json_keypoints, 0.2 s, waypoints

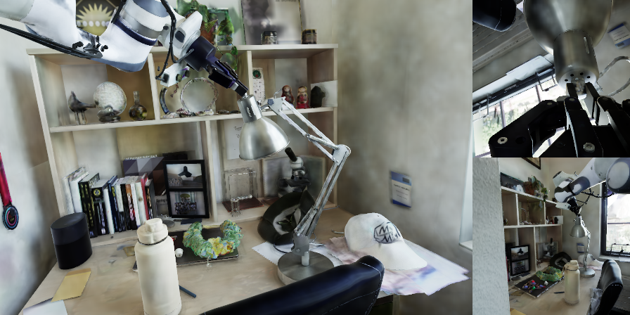R 732 -81 560, 32 -65 -69, 95 21 25, 16. Camera 63 -385 523, 88 44 -19, 43 -90 -6
{"arm": {"points": [692.8, -3.2, 642.5, 714.9, -85.2, 555.9, 748.5, -77.6, 564.6]}}

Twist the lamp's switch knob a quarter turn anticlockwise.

{"arm": {"points": [684.6, -5.6, 640.6, 721.9, -84.9, 558.0, 740.3, -78.1, 562.1]}}
